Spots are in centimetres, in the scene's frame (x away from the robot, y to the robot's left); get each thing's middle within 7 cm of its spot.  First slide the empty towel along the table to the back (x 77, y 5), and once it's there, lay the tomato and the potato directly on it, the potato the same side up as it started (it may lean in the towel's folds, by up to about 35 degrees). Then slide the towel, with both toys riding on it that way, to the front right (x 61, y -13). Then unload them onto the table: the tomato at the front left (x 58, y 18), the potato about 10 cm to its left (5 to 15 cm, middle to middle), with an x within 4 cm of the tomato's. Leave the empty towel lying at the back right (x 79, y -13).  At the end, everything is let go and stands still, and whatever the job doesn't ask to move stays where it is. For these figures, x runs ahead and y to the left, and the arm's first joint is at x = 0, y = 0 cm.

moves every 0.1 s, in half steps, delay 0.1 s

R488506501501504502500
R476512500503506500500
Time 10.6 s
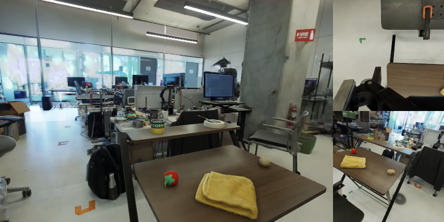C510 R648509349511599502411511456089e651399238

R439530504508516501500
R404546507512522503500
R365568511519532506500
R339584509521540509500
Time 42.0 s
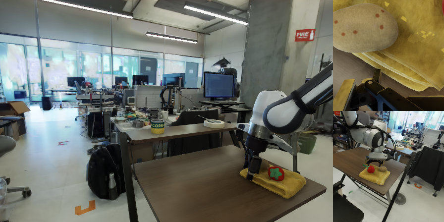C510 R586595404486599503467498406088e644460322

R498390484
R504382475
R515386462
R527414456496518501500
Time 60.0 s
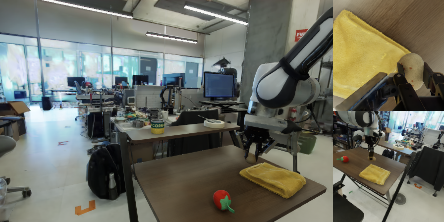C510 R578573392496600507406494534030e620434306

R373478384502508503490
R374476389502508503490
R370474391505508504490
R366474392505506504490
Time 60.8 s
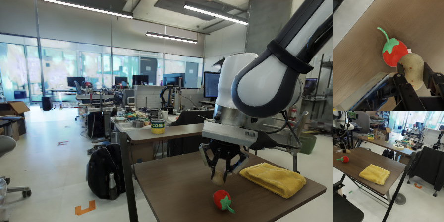C510 R538573359494600505406493533030e603431294

R401548431505508504490
R436576465505508504490
R459596495507508503490
R478582518507506503490
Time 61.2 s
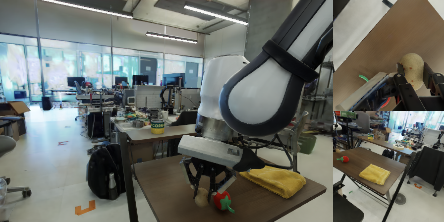C510 R525580344493600504406492534030e595435290

R485560528507506503490
R484532529507506503490
R481510526507506503490
R482498523507506503536
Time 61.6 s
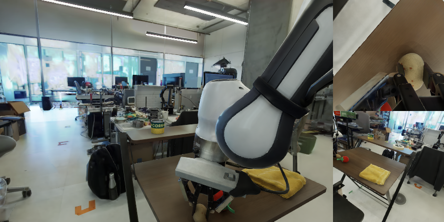C510 R525589345494600504406493535030e592441293

R484496519507506503536
R487494517507504503536
R489496515507504503526
R489482515507504503516
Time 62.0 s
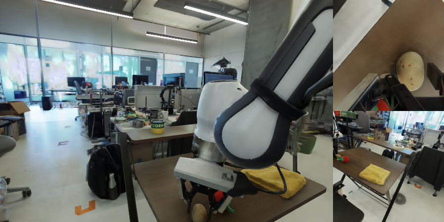C510 R524589346493600504406492535059e591442293

R490468514507504503507
R507448513506504501500
R523428511506504501500
R545424512504496499500
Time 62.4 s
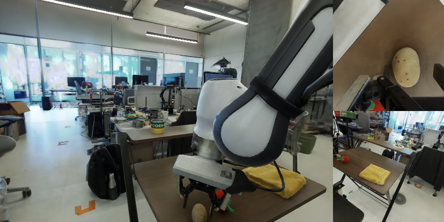C510 R524587348492600506407491535066e592441293

R567428508503486498500
R607442512502472496500
R642458519504462495500
R667468528504454495507
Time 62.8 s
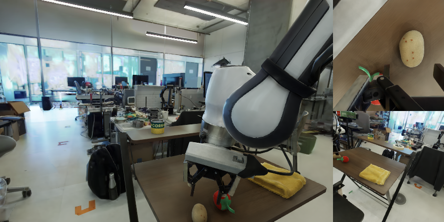C510 R534580352493600507404492526066e599434293

R679474529505450497507
R679476529506448498508
R676474526506448498500
R671474525506448498505
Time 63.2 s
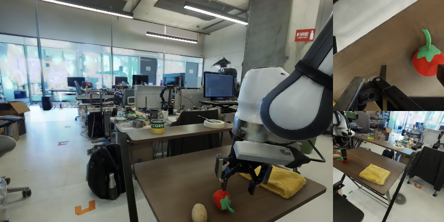C510 R557581358495600507400494506075e609430297

R667472523506446498500
R663472525506446498505
R665474527506446498500
R663474528507446500506
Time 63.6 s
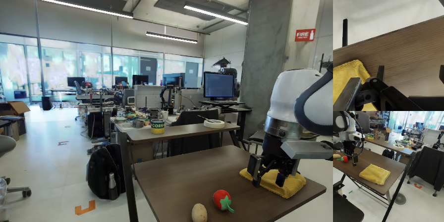C510 R583580364495600507402497480081e624426301

R663476531507446500500
R651478529507450500506
R640478527506452498500
R604488519506460498500
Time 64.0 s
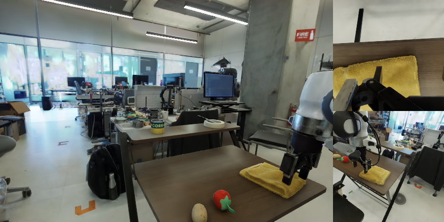C510 R611580371494600507411498455089e640425303

R574496511506468498500
R538510502504478499500
R513522498503486500500
R499520498504492502500
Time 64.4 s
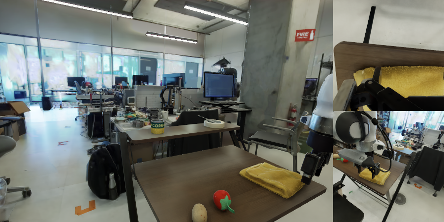C510 R621580373495600507416500445088e647426304

R497512502504494502500
R499504506506494501500
R501498509506496501500
R503496510506496501500
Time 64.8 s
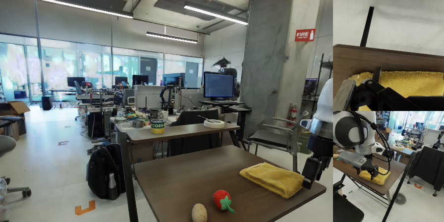C510 R621583371494600507417499444088e648427305

R503496510506496501500
R505498507
R505498504
R506500501
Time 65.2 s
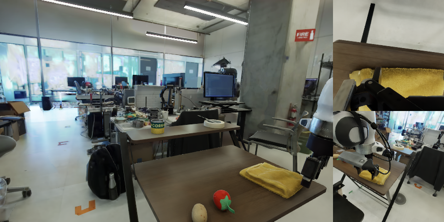C510 R621582373494599509418500443088e648427305

hold
hold
hold
hold
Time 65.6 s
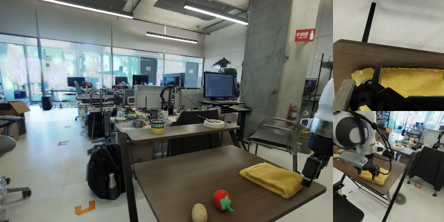C510 R621583373493599509418500442088e648428306

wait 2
R499512498
R499524498
R497546500
R496564501
R494564502
R491558509
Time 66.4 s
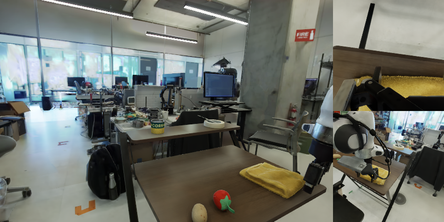C510 R622589371493599509419499442088e648431308

R487542524
R485528538
R481518556
R477516568
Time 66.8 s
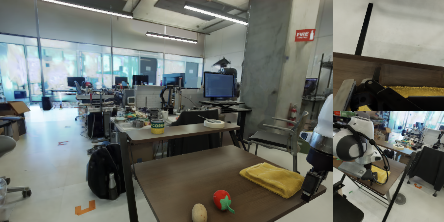C510 R621594372492599509419499442088e647436312

R469516581
R463516588
R456514596495502496500
R451512599494504499500
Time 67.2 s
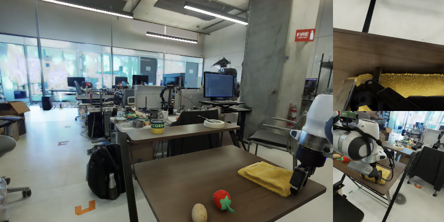C510 R618595382493599511419501441088e646440314

R450510602494504499500
R449510601494504499500
R449510601494504499500
R446510600496504501500
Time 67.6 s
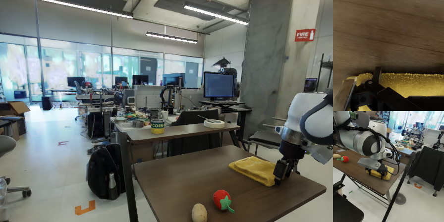C510 R614595395494599511419502441088e644446317

R446510600494504502500
R445510598494502502500
R453504583494502502500
R457500568494502502500
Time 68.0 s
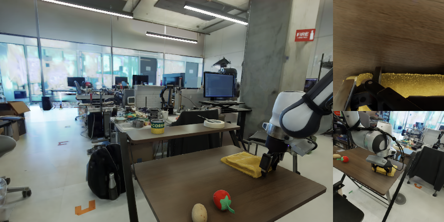C510 R609595408495599511419502441088e642453320

R466496542494502502500
R470492524495502503500
R476480507495502503500
R480470497492502503500
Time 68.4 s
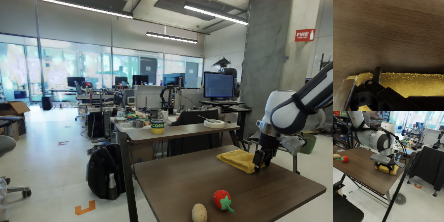C510 R607595415495599511419503441088e640457322

R488434479492502503500
R493400463492502503500
R501372443492502503500
R510356421491502501500
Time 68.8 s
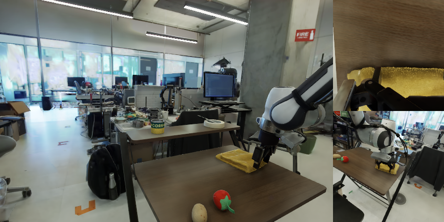C510 R607589416494599513419503442088e641454320

R511376419490502500500
R510400421488502501500
R502436434490502503500
R495464449490502503500
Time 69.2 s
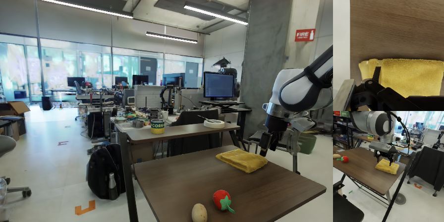C510 R609574411495599513419503442088e643440315

R492480461491502501500
R488486469492502503500
R487486475492502503500
R488484479492502503500
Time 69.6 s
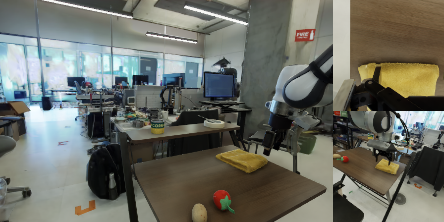C510 R609572407495599511418502442088e643437312

R490482483494500502500
R496484488
R500490493
R502498496
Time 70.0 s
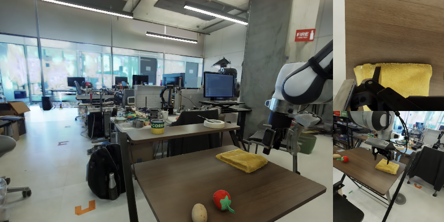C510 R608570405494599509418500442088e643435312

hold
R501506502
R500504503
R498504504
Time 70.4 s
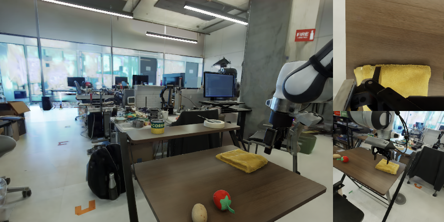C510 R609570404494599508418500442088e643434311

R498504504
R498504504
R498504504
R498504504
R498504504
R498504504
R498504504
R498504504
R499502506
R499502506
R499500506
R499500506
R499500506
R499500506
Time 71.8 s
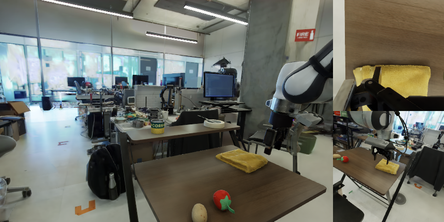C510 R608570404494599508418500442088e643435311

R498500504
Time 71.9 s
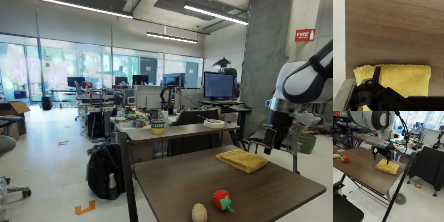C510 R608570405494599508418500442088e643435311

done
